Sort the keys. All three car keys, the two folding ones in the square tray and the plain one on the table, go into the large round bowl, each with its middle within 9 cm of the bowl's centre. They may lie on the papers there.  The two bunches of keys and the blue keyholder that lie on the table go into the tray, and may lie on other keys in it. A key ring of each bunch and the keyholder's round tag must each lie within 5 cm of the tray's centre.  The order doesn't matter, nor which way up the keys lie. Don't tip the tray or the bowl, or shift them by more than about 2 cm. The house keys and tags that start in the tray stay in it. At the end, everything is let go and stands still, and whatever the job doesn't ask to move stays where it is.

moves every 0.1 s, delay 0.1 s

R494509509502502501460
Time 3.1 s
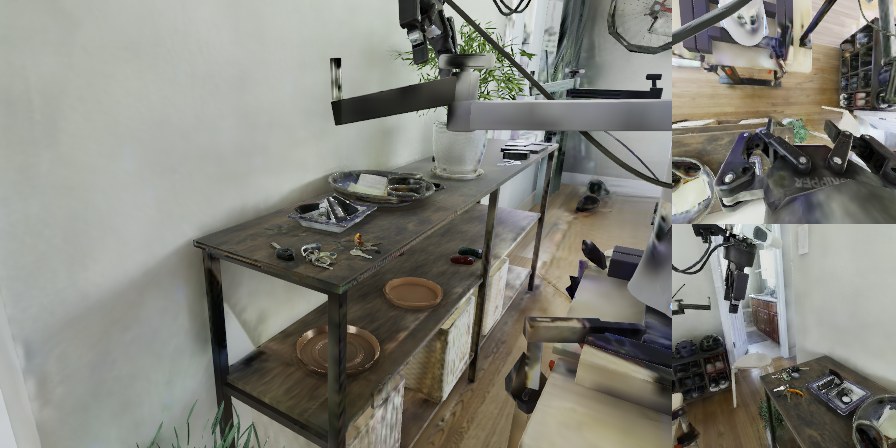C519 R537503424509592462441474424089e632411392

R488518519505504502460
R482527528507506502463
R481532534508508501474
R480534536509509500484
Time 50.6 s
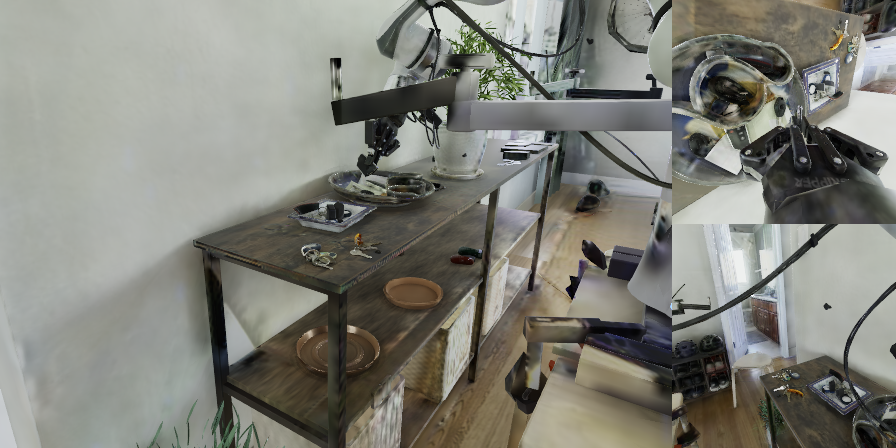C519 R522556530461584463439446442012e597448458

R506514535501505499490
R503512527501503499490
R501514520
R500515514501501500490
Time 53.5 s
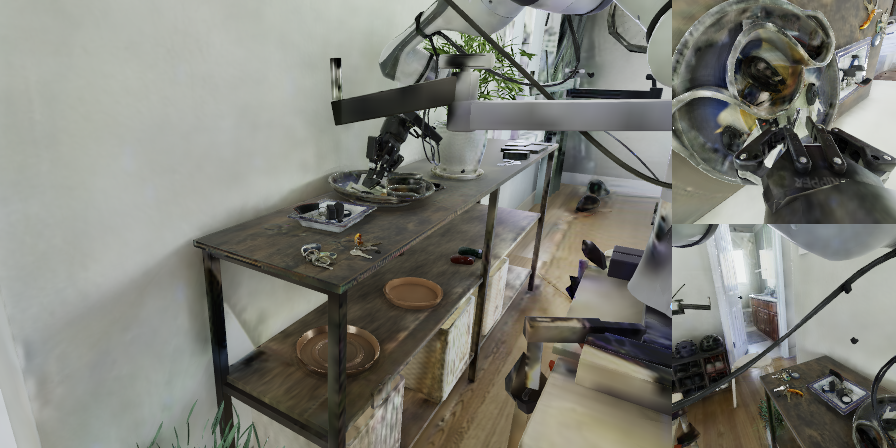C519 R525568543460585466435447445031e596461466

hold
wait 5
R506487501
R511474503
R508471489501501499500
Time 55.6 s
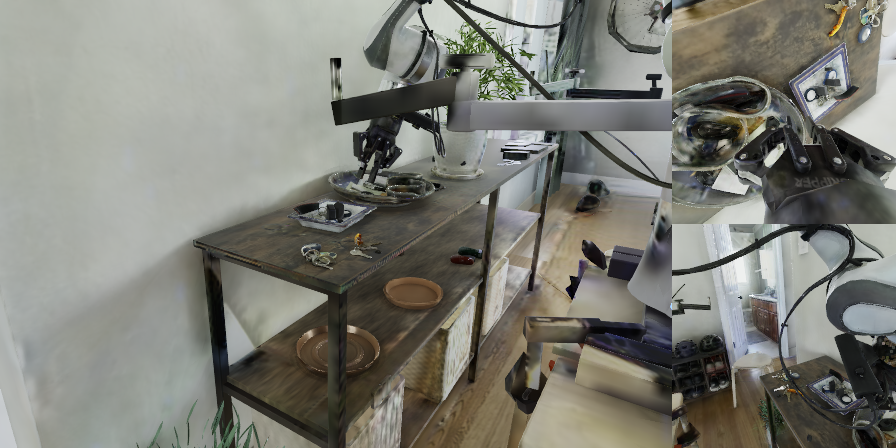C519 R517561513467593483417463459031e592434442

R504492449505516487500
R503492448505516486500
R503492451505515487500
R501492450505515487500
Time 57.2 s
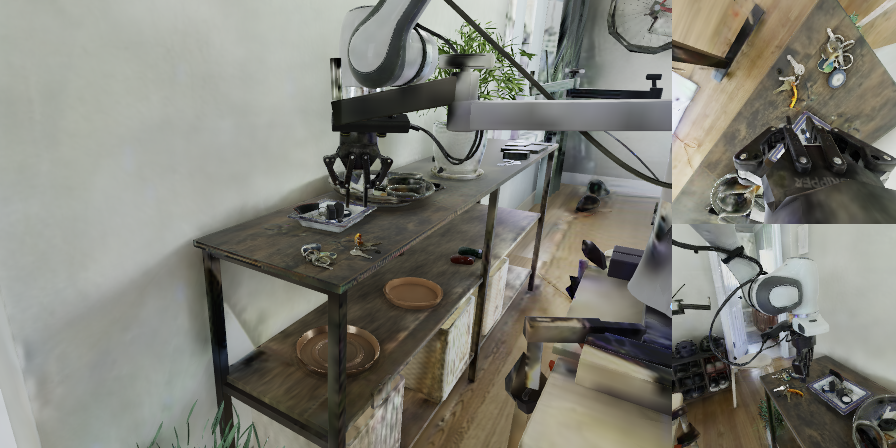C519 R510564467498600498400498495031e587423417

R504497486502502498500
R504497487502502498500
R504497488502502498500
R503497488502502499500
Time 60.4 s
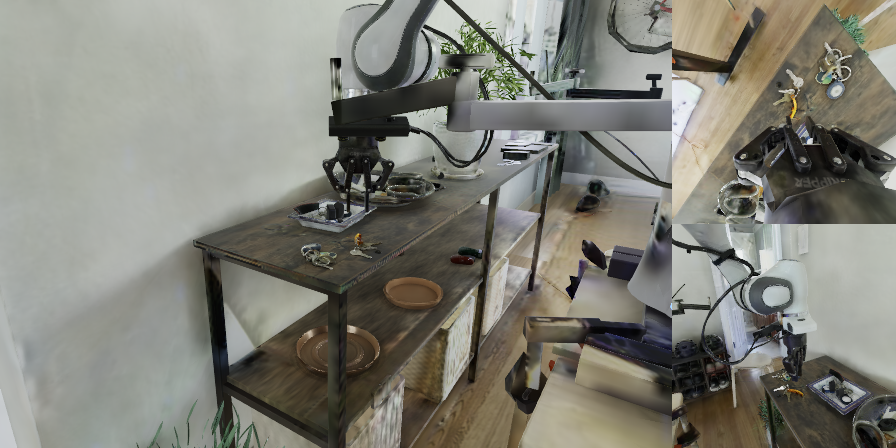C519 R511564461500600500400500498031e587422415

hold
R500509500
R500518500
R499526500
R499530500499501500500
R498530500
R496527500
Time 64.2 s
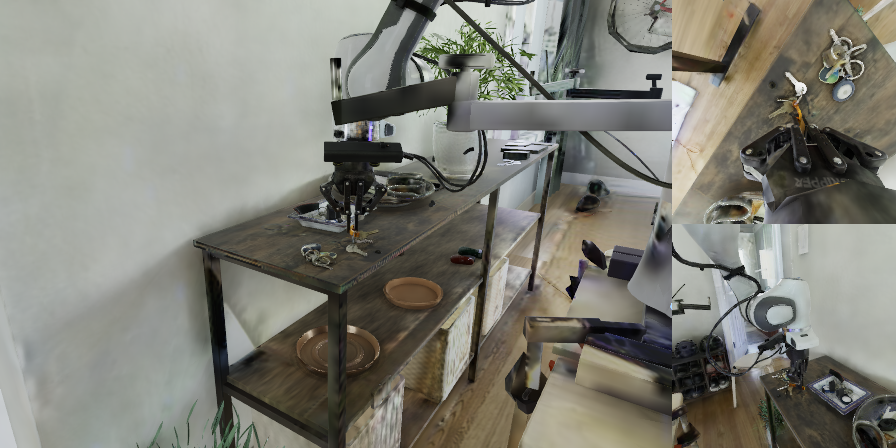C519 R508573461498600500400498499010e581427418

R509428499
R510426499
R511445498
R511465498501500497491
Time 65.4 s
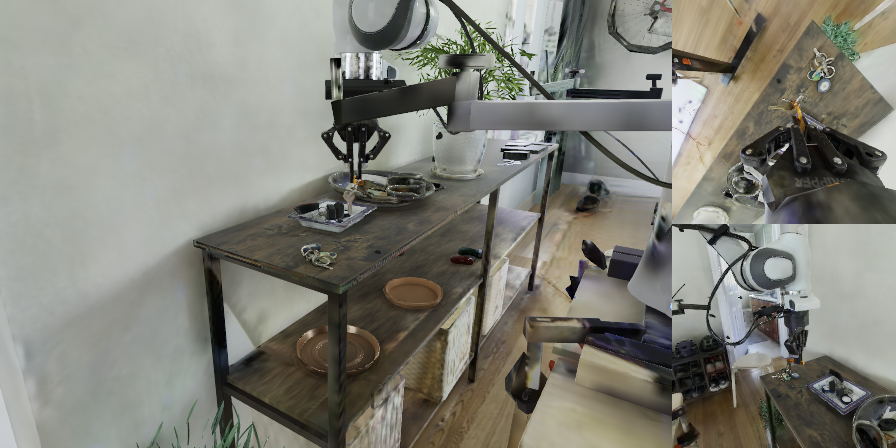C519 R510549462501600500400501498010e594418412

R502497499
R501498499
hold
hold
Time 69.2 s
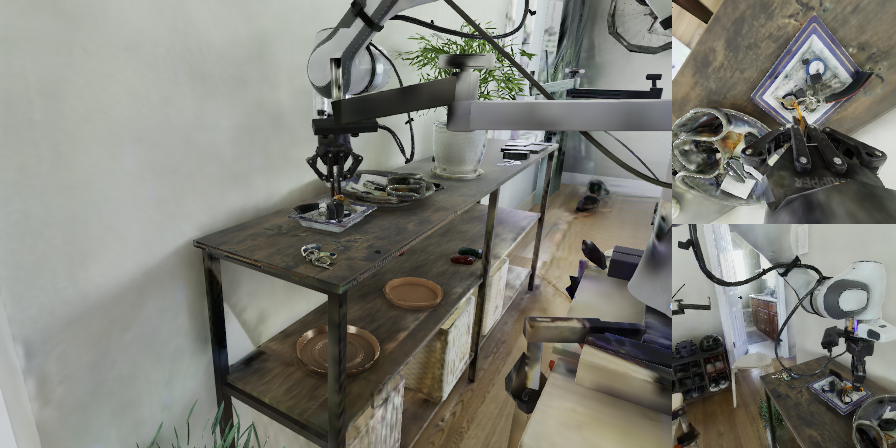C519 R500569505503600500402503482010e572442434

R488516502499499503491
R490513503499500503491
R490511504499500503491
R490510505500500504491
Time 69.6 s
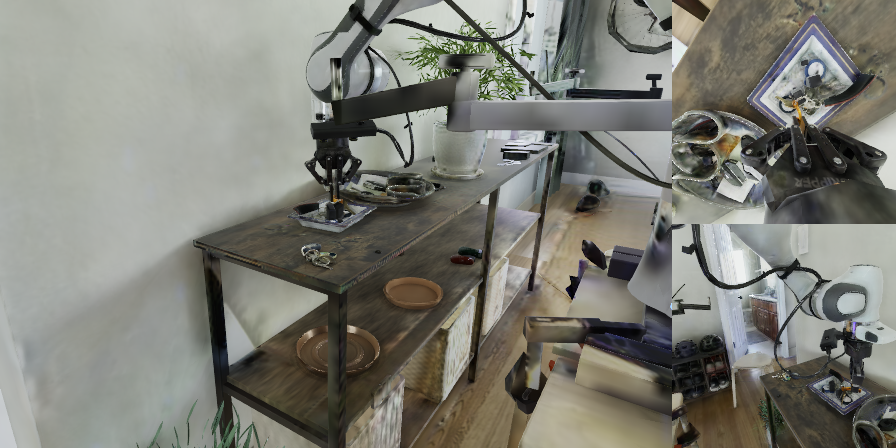C519 R499571504503600500402503481010e571443434

R490510505500500504491
R490510504500500503491
R492510503
R494508503
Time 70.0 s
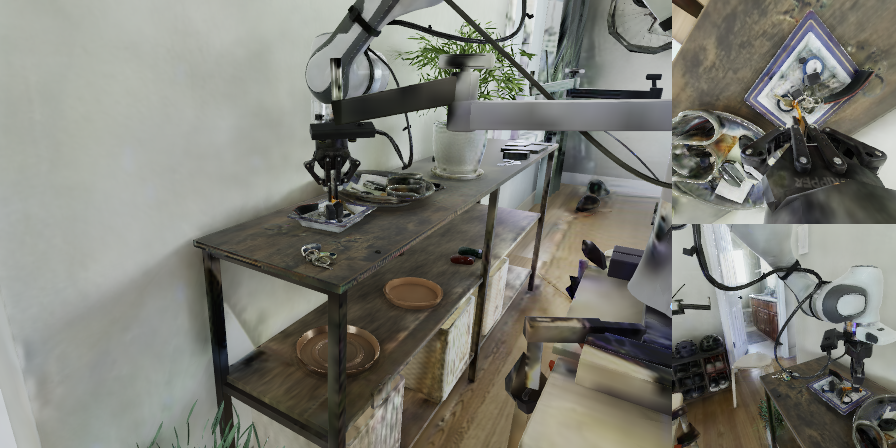C519 R498572505502600500402502482010e571444434

R495505502499499501514
R497501501499499501511
R499499500499499501511
hold
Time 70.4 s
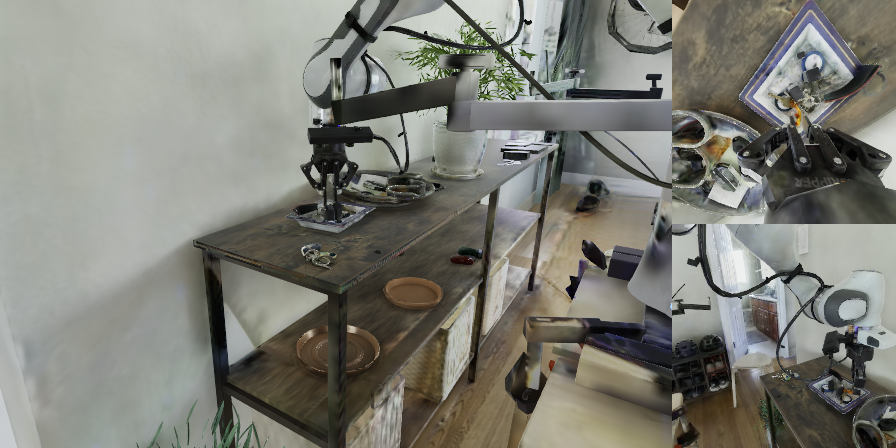C519 R497574505500600500402500482021e570446435

R502498500
R503498500
R503498500
R502498499
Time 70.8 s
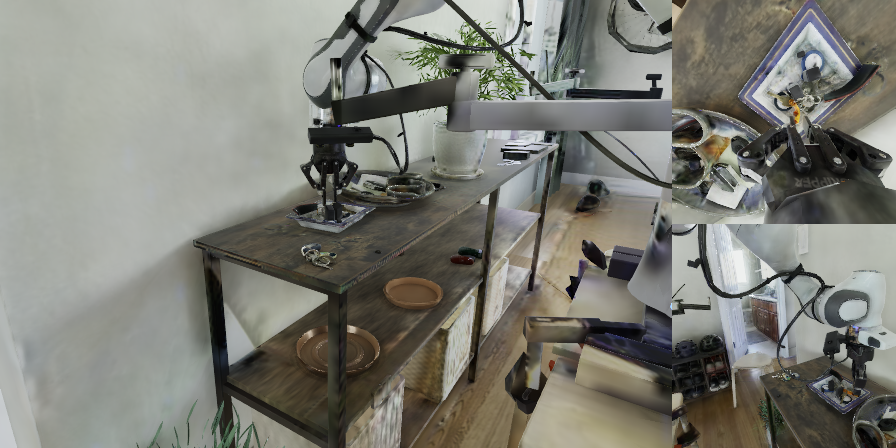C519 R496574505500600500402500481021e570446436

R502498499
R501498498
R501498498
R502498498
R502498499
R502498499
R502498499
R502499499
R503499498
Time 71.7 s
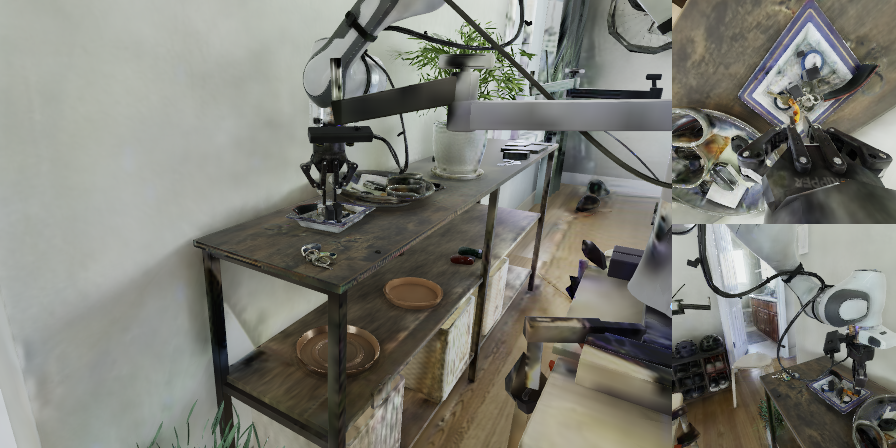C519 R496573506500600500402500481021e570446436

R503500498
R503500498
R502500499
hold
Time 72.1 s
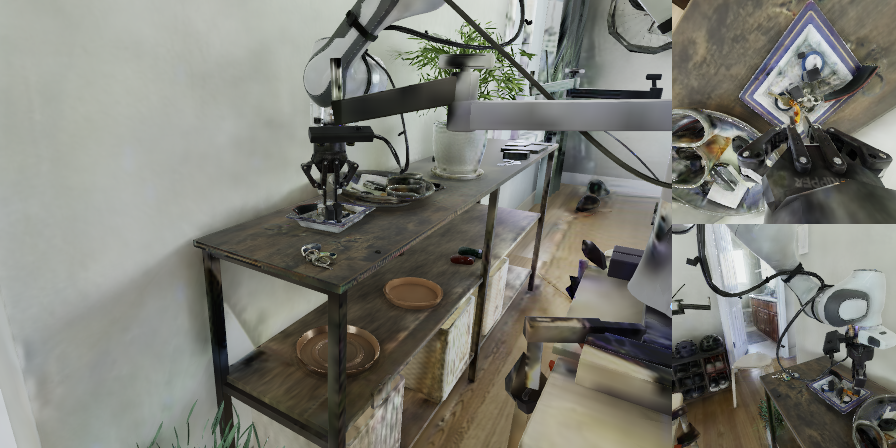C519 R497573505500600499402500481021e570445436

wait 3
R500488499
R500475498
R499465481
R498459464
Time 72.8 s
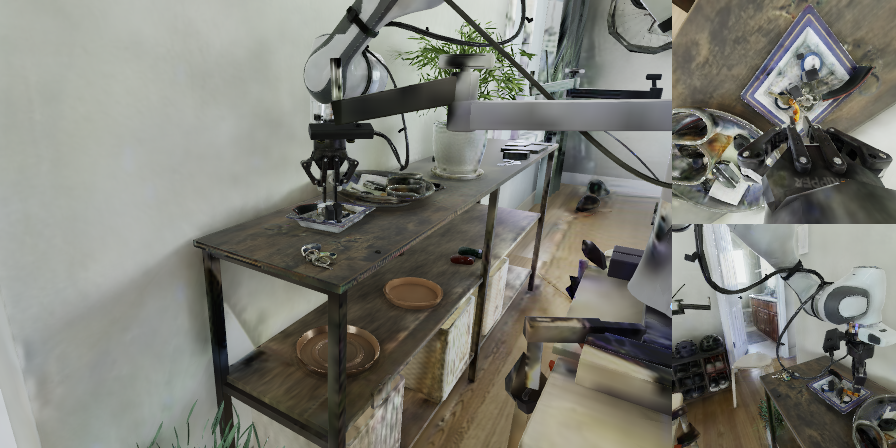C519 R496570505499600499402499481021e571444434

R498468450500499499522
R499478444501499498522
R501488446501500498519
R502496449501500498508
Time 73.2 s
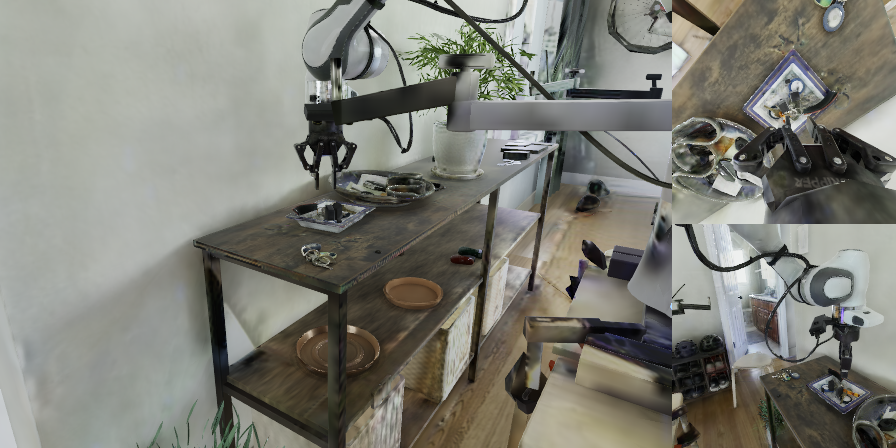C519 R494561492499600498403499478038e575436428

R501499452502500499500
R499500456
R497500455503500501500
R496499454502499501500
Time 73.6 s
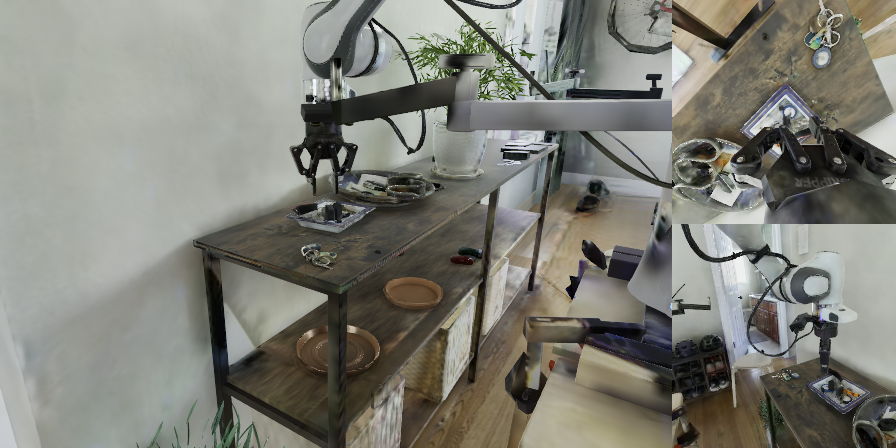C519 R494561477501600498403500475042e577431422

R496498455
R496498455502499501500
R495498456
R495498457503500501500
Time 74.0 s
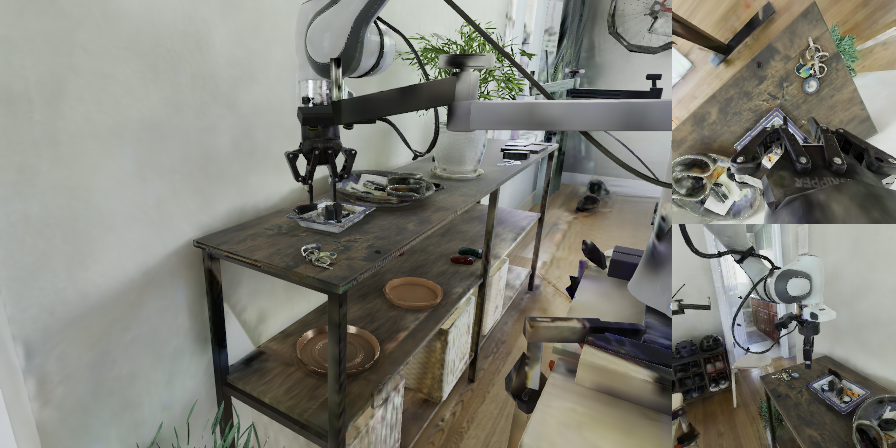C519 R493561463501600497404500472042e578428417

R495499456503500501500
R494501456
R494501459502500501500
R495501471
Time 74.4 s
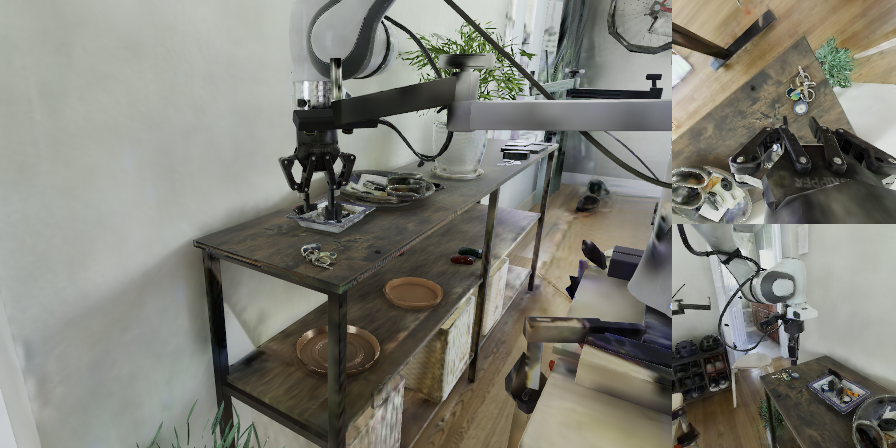C519 R492561448502600498405501469042e580426412

R495502477502501502500
R495502482502502502500
R495503484502503502500
R495503485502503501500
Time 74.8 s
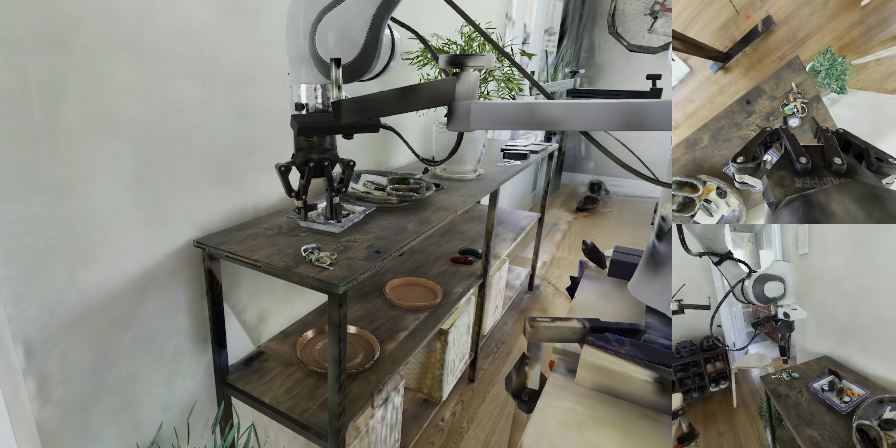C519 R492562440501600498405501467042e580425410

R494502487503503501500
R494502489503502501500
R493501491502502502500
R494501491502502502500
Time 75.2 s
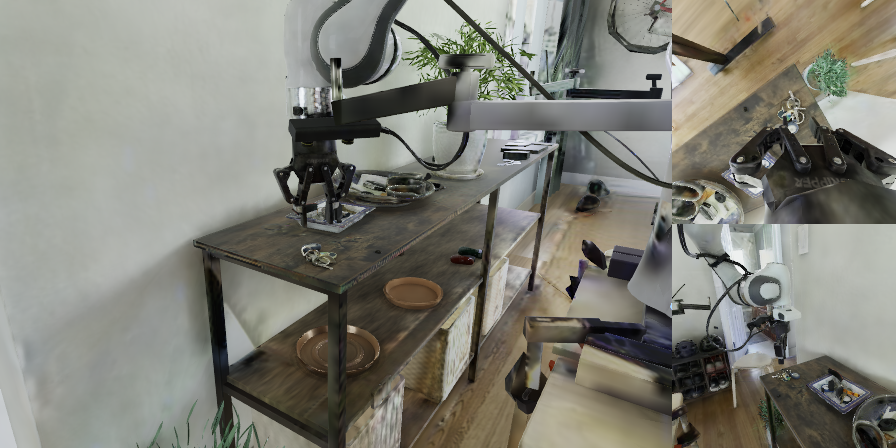C519 R492563435502600498406501467042e580425409

R494501492502503502500
R494501493502503502500
R494500495502503501500
R494499498502503501500
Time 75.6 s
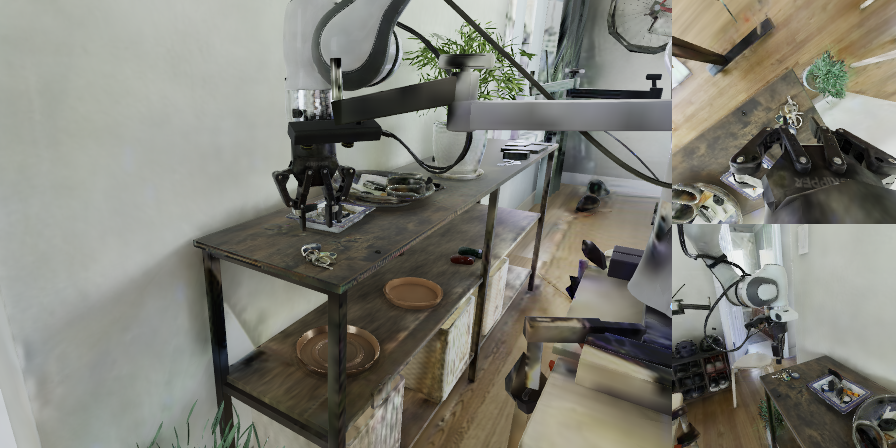C519 R492563433501600498406501467042e580425408

R494499500502503501500
R495499501502503501500
R495499501502503501500
R495499501
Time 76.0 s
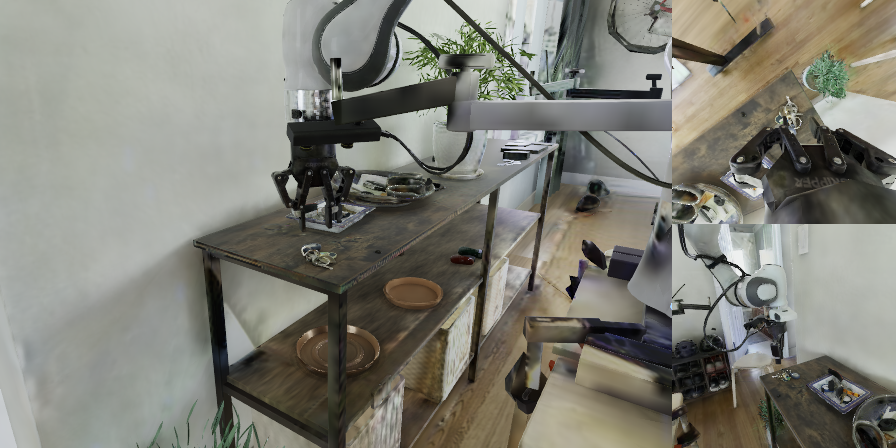C519 R492563432501600499405501468042e580425408

R496499500
R497500501
R498500502
R499500502
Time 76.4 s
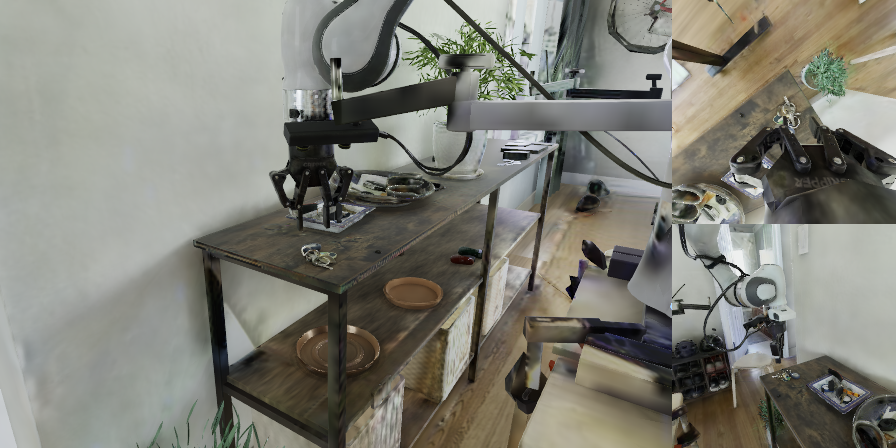C519 R491563432501600500405501470042e580425407

R499500502
hold
hold
hold
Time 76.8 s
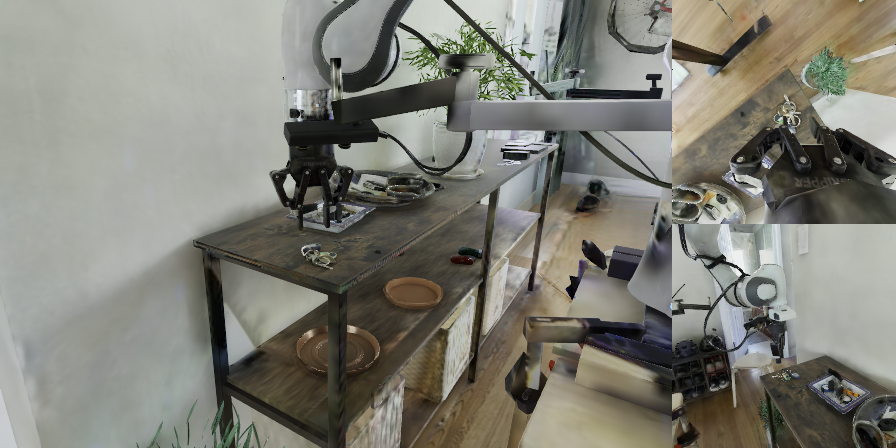C519 R491563432500600500405501470042e579425407

R499511500
R499521501
R499530502
R499536502499501500500
R499536502
R498532502
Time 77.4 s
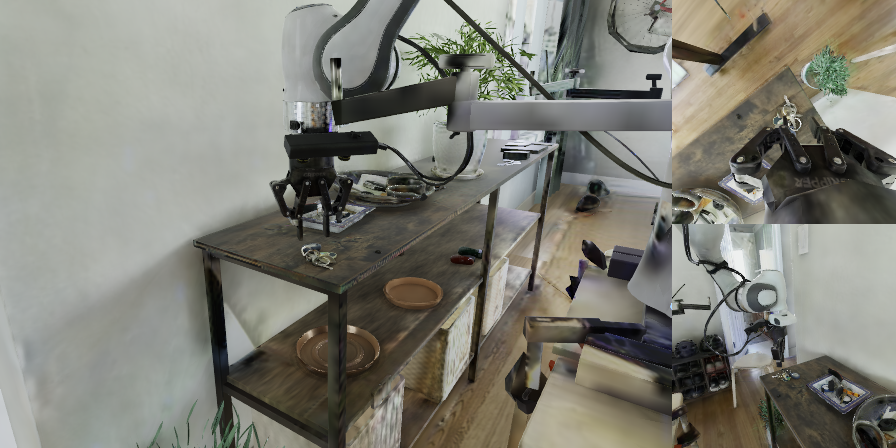C519 R491569433500600501405501470042e577427408

R497525501
R496520501
R495513501
R496509501
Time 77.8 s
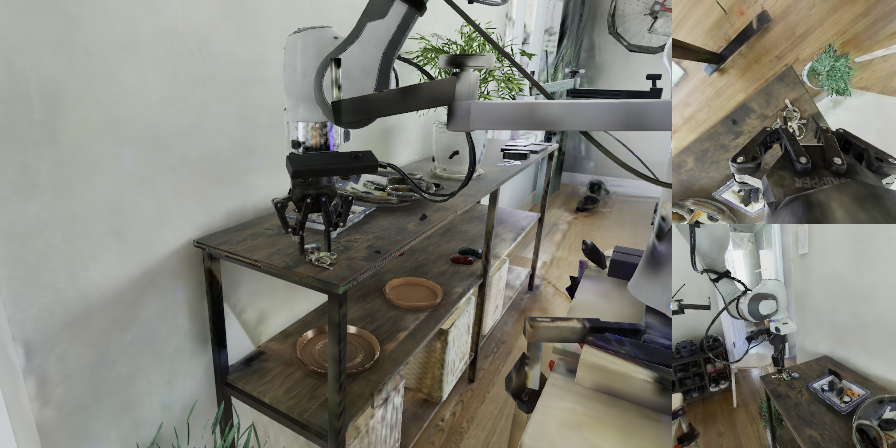C519 R491575433501600501405501470042e573430409

R496507501
R497506501
R497506501
R497506500
R497506500
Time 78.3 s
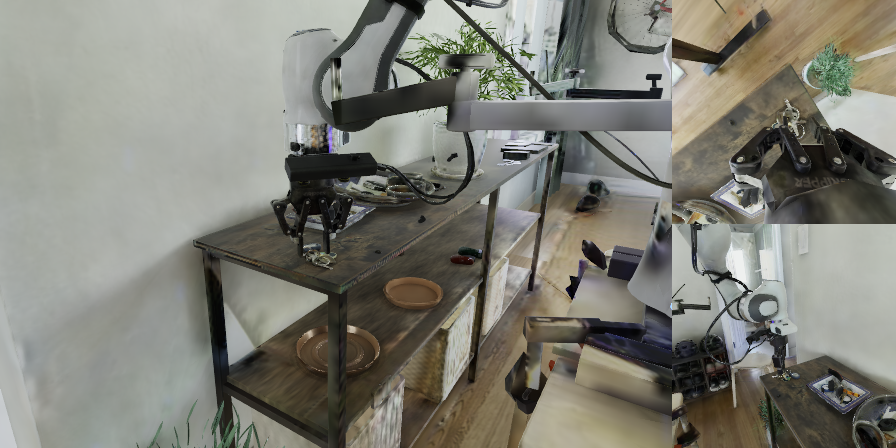C519 R491576433501600501404501470042e572430409

R498505500
R499503499499500500460
R499501499499499500460
R499499499500499500462
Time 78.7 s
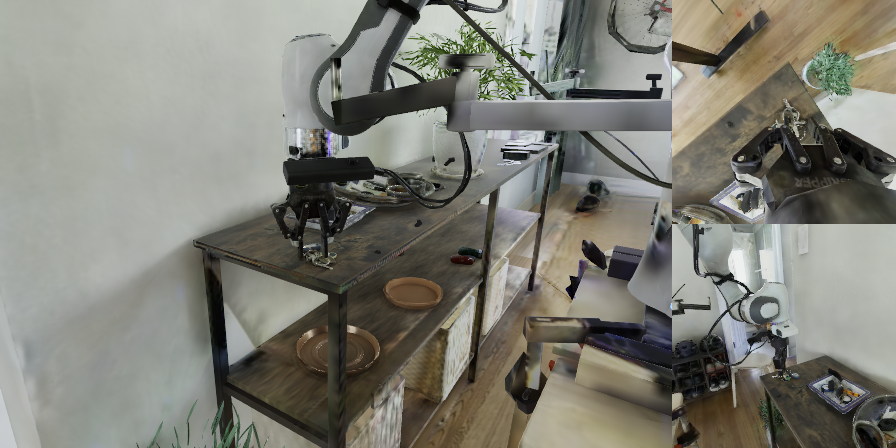C519 R490577433501600500404501472033e571431409

R500498499500499500473
R501499499500499500475
R501499499500499500475
R502499500500500500475
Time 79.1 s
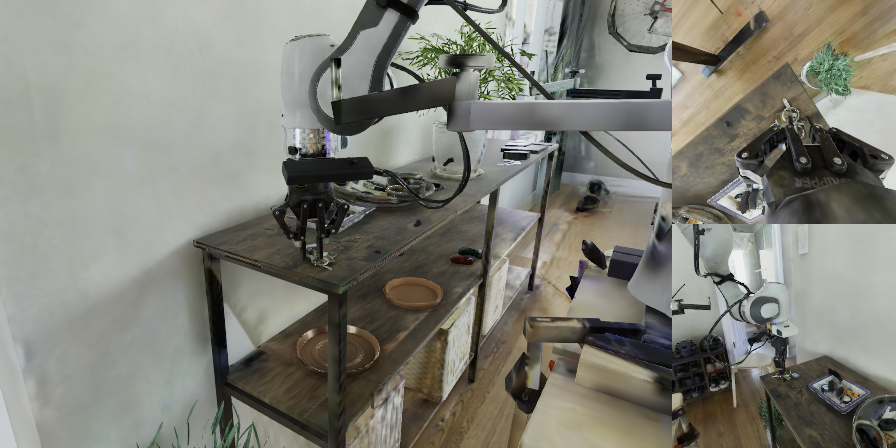C519 R490577433500600500404500471025e571432409

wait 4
R502496500
R502493499
R502484499
R502475499
R502460499
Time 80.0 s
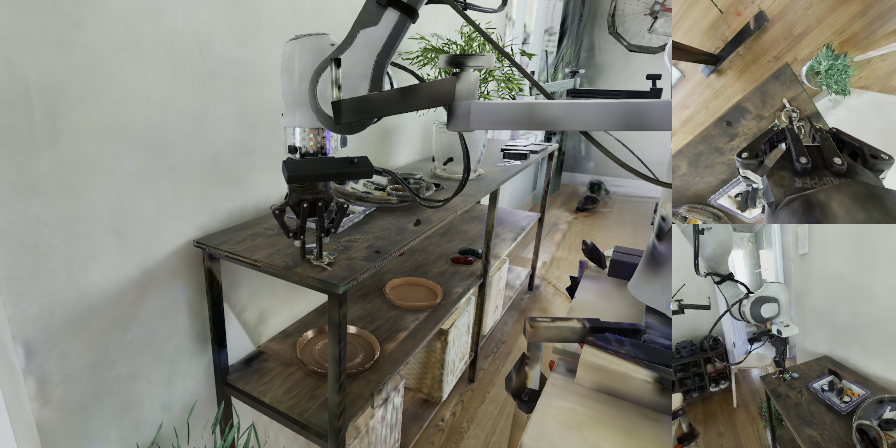C519 R489576433500600500404500471025e572431409

R505448499
R506435498
R507427498
R508443499
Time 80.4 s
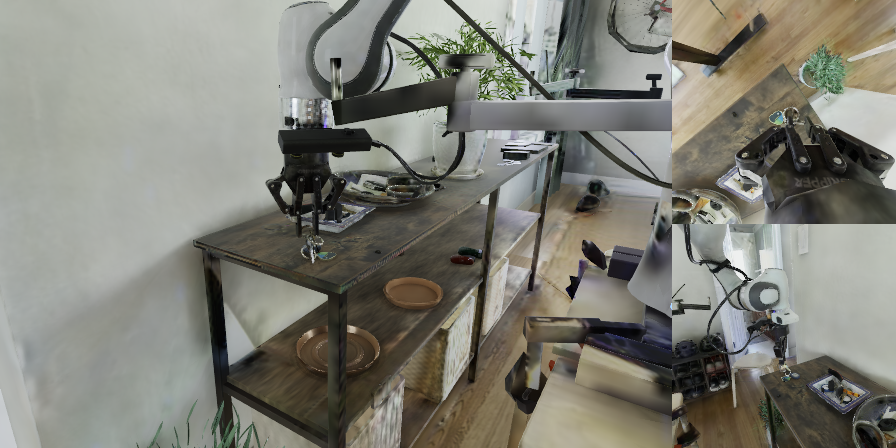C519 R488564433499600499404499471025e578426408

R509464499
R509484500
R509498500
R509502500
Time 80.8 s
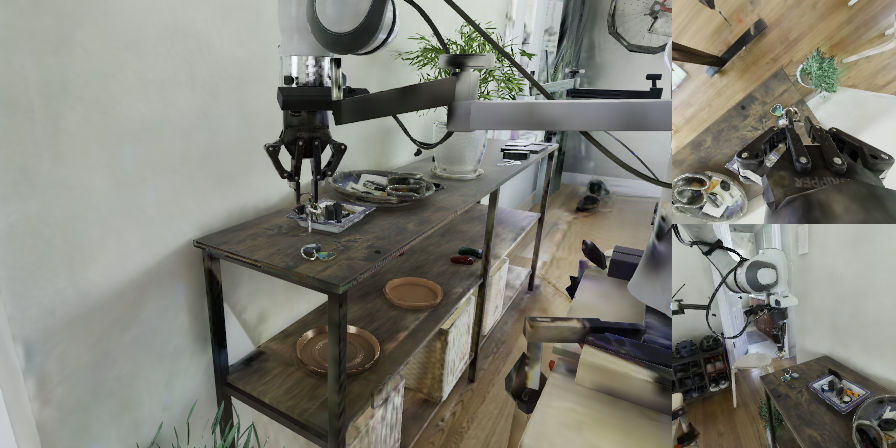C519 R488552433498600499404498471025e585421406

R508501500
R505499501
R503498501
R501497500
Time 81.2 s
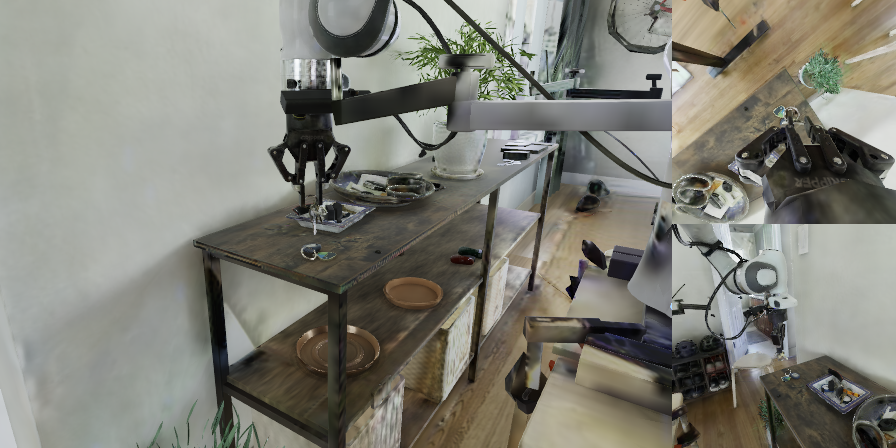C519 R490553433500600499404500471025e585421406

R501497500
R500497500
R500497500
hold
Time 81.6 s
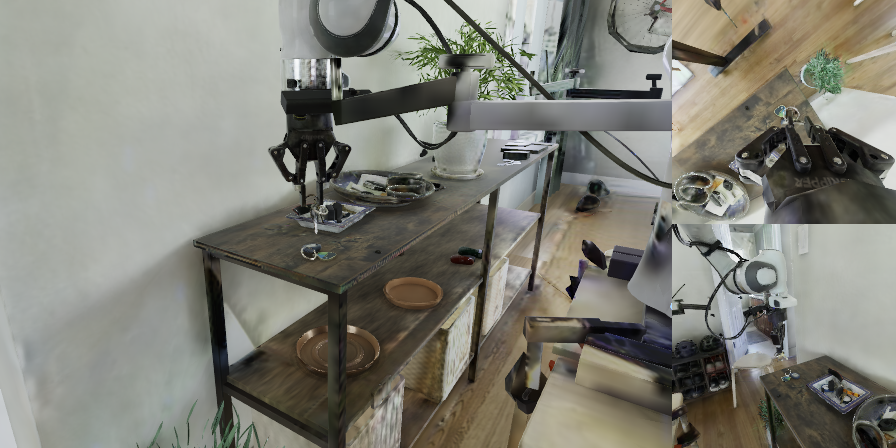C519 R490552433500600500404500471025e585421406

hold
hold
hold
hold
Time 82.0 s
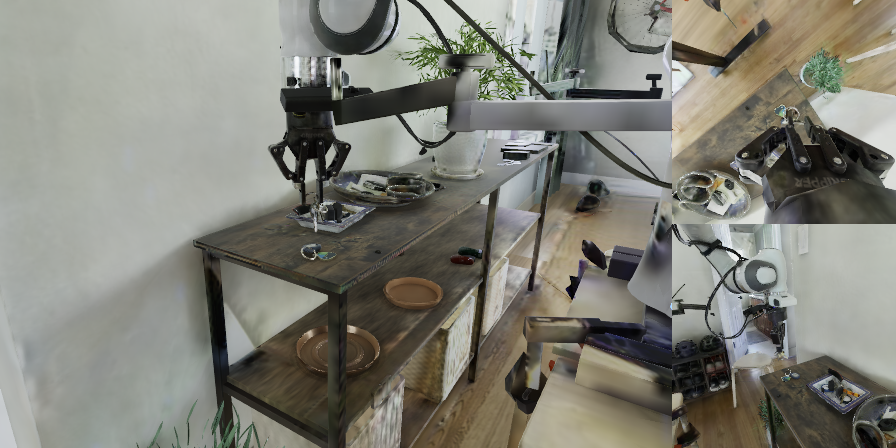C519 R490552433500600500404500471025e585421406

R501501514500495500490
R501501528500491500490
R501501542500486500490
R500501551499484500490
R498502555499483500490
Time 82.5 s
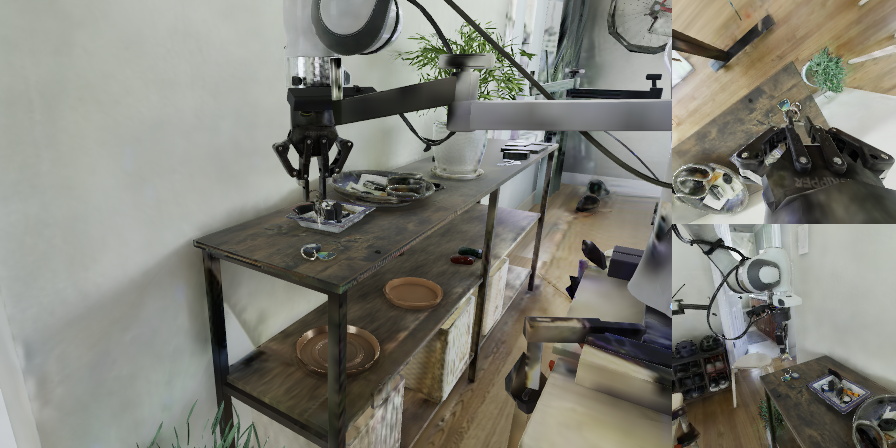C519 R492551440500600501406501465025e586421407

R495504541499486500490
R493506540499486500490
R491507540499484500490
R491507545498483500490
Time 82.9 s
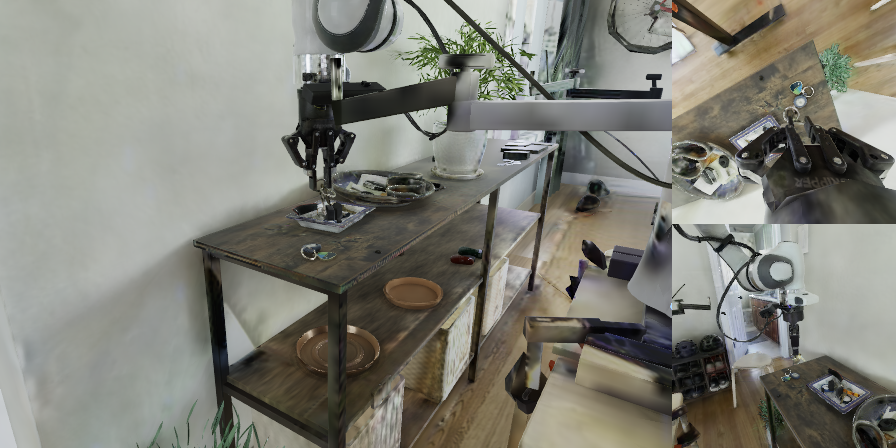C519 R493550453500600501411501454025e585422411

R491507538498486500490
R492508541498486500490
R491508542498485500490
R491508547498483501490
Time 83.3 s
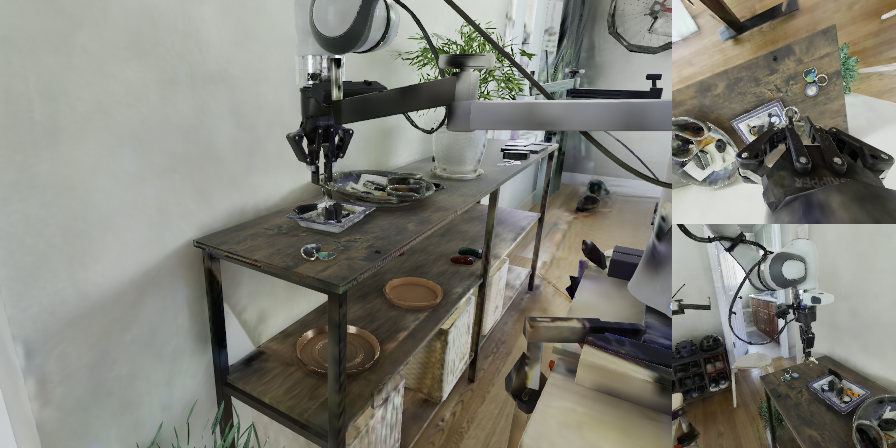C519 R494550464501600502418502443025e584424415

R491507538498486501490
R491509540497486501490
R490510541497485501490
R490511546497483501490
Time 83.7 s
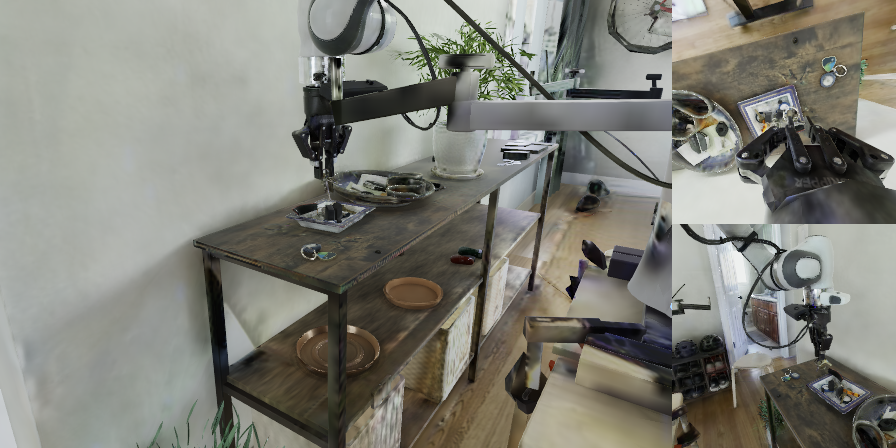C519 R494550476501600502426502433025e582427419

R489511537497487501490
R489525527497490501490
R488535517497493502490
R487541510497494502490
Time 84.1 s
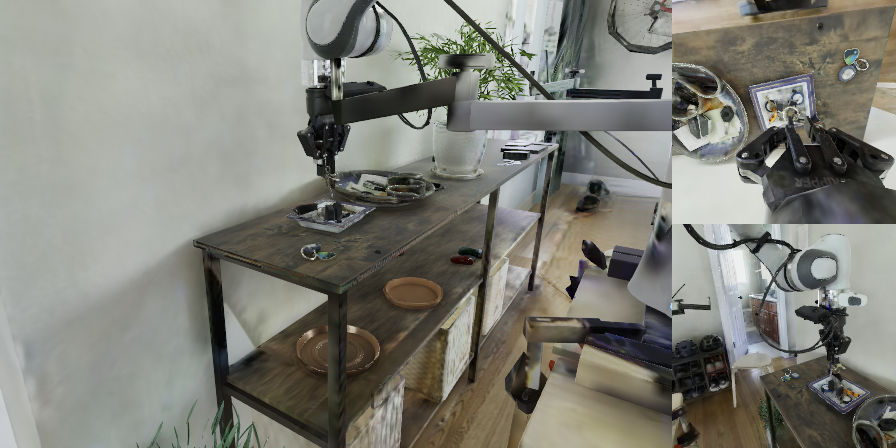C519 R495552486502600502433503426025e579430424

R486535508497495503490
R487530511498496503490
R489525514498497504490
R490521515498497504490
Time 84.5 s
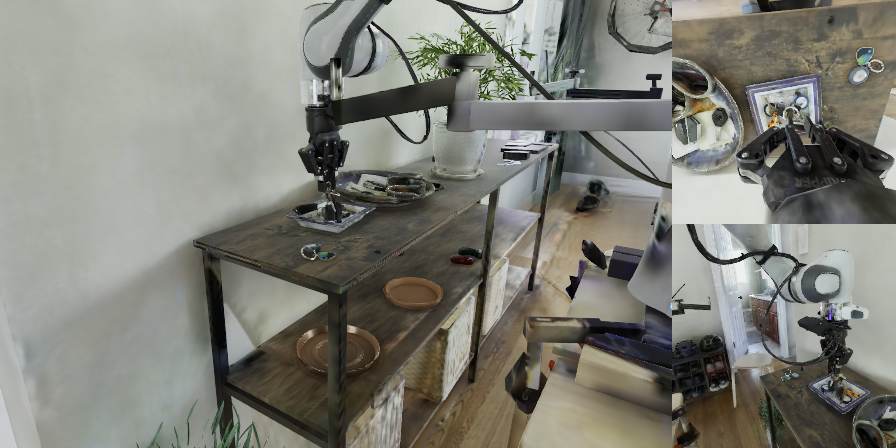C519 R496561488504600501435504424025e576434426

R491520514498497504490
R490519512498498504490
R490517511499498505490
R490517512499498504490
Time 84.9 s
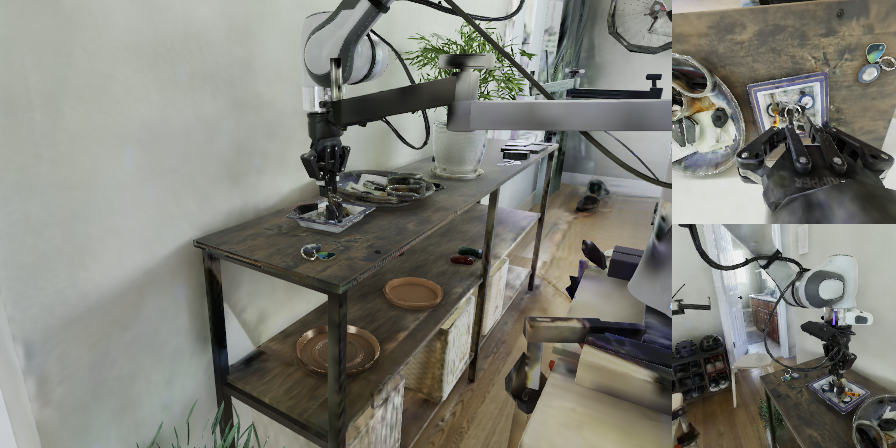C519 R496564490504600501435503424025e575436428

R492519514499498504490
R493520515499498504490
R493520514499497504490
R493520513499497504490
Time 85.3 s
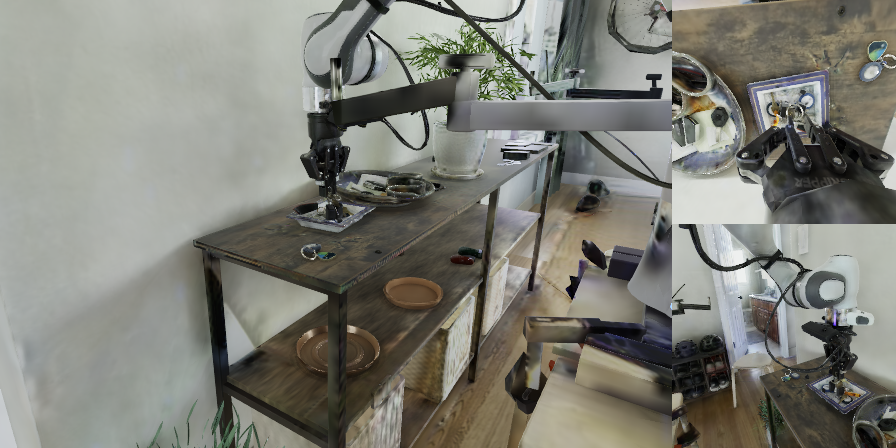C519 R496564491503600501435503424025e574436428

R492517510499498504490
R490513508499498504490
R489510506498498504490
R488509506498498504490
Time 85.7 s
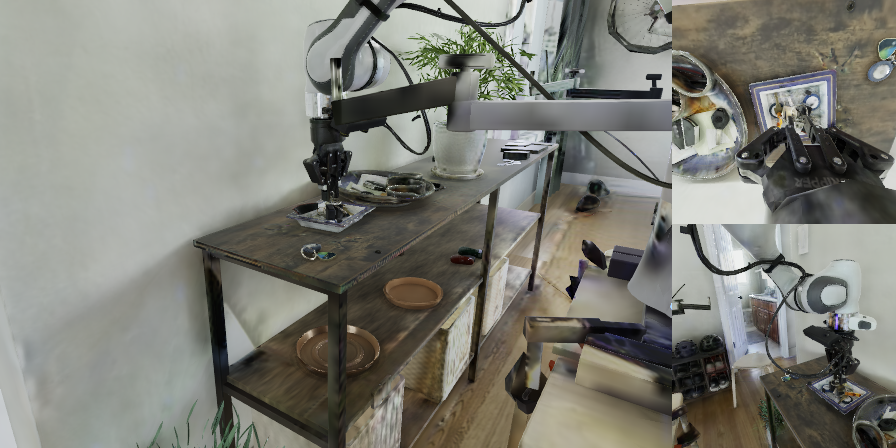C519 R497567492503600501435503424025e574437430

R490508505499498503490
R493507504
R496505502500499501514
R498505500500500501509
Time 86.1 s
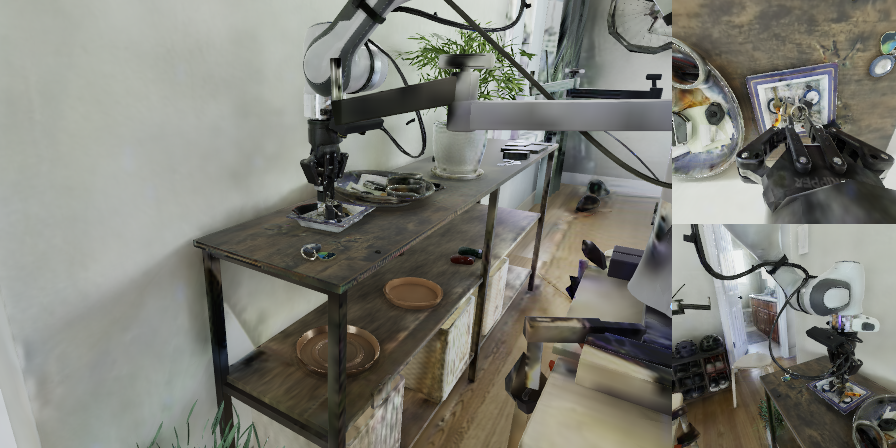C519 R495568494501600500437500423025e573439431

R499505499500500500509
R500503499
hold
R501496500
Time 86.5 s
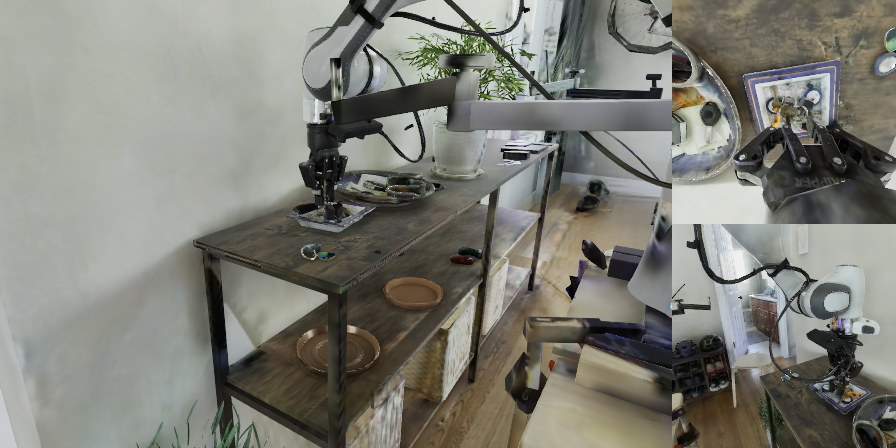C519 R494570494500600500437500423034e572440432

R502496499
R502496499
R503496499
R503497499
R503497498
R503497498
R503497498
R503497498
R503498498
R503499499
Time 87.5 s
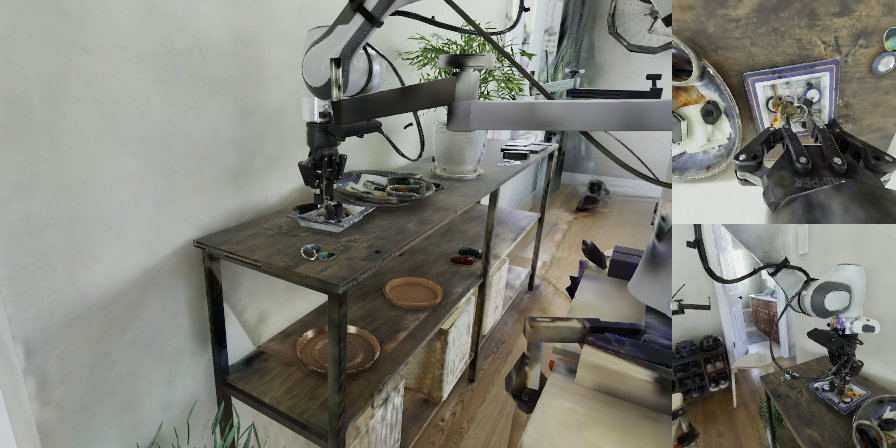C519 R494569494500600500437500423034e572440432

R502500499
R502501499
R502501499
hold
hold
